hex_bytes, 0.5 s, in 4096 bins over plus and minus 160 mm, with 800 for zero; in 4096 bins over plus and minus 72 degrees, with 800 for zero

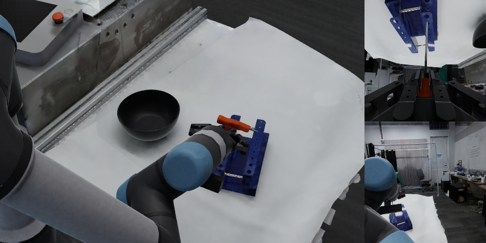R 97 785 719, 32 54 78, -91 -4 40, 14. Camera 999, 0 72 69, 100 0 0

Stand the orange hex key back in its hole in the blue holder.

98480D8FC7FD8047F7FF5
